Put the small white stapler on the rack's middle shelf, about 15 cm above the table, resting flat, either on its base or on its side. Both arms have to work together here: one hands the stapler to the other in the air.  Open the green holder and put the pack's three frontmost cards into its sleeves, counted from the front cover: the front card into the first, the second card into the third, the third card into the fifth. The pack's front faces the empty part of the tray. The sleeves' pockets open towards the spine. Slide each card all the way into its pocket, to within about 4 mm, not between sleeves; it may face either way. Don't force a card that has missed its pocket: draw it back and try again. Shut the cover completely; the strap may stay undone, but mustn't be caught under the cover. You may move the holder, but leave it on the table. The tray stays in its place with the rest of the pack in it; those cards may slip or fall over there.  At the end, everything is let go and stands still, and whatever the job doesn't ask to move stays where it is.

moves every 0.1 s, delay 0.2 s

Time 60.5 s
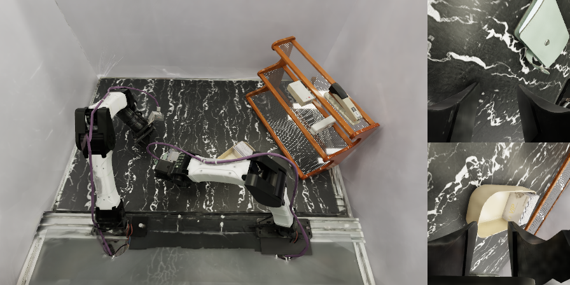C559 R498710352524573564540432562039 L433726377559574469539440430046

R494488523504526524500 L519469491471471494500
R495487522505526523500 L520470492471472494500
R495488522506526522500 L522472492472472495500
R495488522506526521500 L525477489476478493500
R495488522507526521500 L527481487481484491500
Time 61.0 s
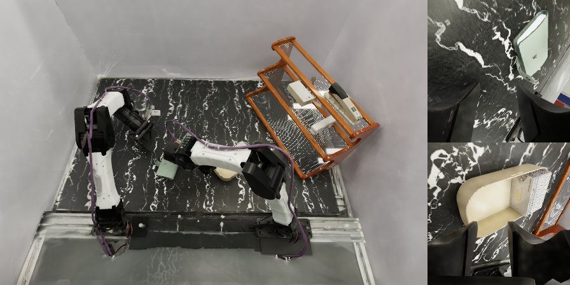C559 R507712356538578550565439546039 L434725377565570470557429458046

R496488522507526520500 L528488485486489489500
R496488522508526519500 L530494482488492489500
R496488522509526518500 L527492485490494490500
R497488522509526517500 L524487489492494491500
R498488522510526516500 L521482493493495491500
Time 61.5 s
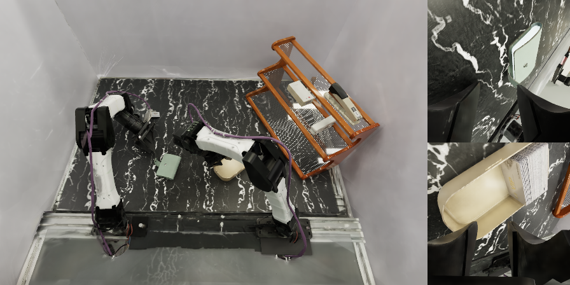C559 R516712358548582531582445518039 L437727374569566470559425472046

R498488523510527515500 L519482492493495491500
R498488523511527514500 L518482492493496492500
R498488522511526513500 L518482492493496492500
R499490521511526512500 L516482492494496493500
R498492521511525512500 L513484493494497494500
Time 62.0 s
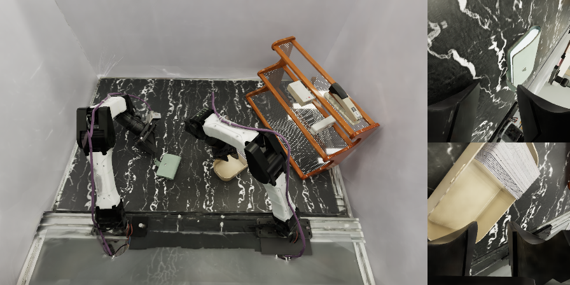C559 R523712360554583515584447490039 L439727374571564471558423473046

R495497522511519510500 L509485494495497495500
R492500523511512508500 L505488498498498497500
R489501523511505506500 L502492500
R486500523511502507500 L500495501
R486500525512501507500 L499496501
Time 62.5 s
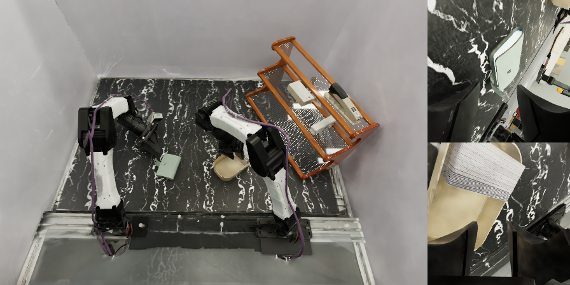C559 R528714360557582500578446470039 L442724372575558469555418481046

R487499526512501507500 L498497502
R487500526512500507500 L498498502
R487500526512500507500 L498499501
R487497525512499507500
R486495524512498508500
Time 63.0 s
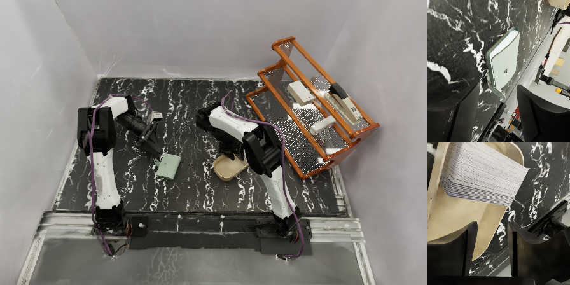C559 R528716360559581497576443468039 L442722372576558469554418480046

R485493524513498508500 L499502501
R485492524513498508500 L499502501
R485492524513497508500 L499502501
R486492524513497508500 L499502501
R487494522512497507500 L499502501
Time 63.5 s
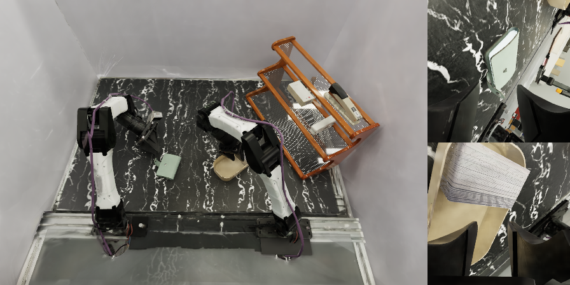C559 R528717361559581497576443467039 L442722372576558470554418480046

R490495519510497506500 L499502501
R492496516509497506500 L499502501
R494496512507498505500 L499502500
R496495508505499503500
R499496503503499502500
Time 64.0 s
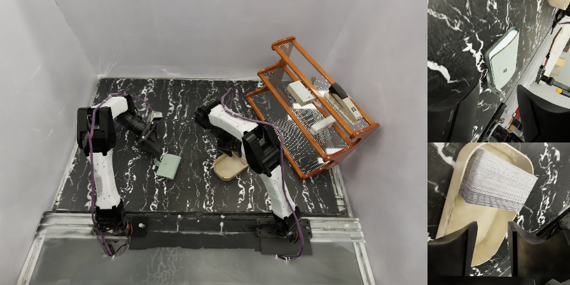C559 R525717365555583504579450464039 L442722372575558470555419480046

hold
hold
R501501498
R502502497
R502502497
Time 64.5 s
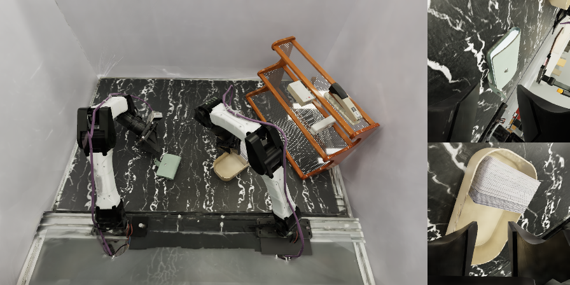C559 R525715367553585508580454463039 L442723372575559470555419479046

R502502497
R502502497
R502502497
R502502497
R501501498
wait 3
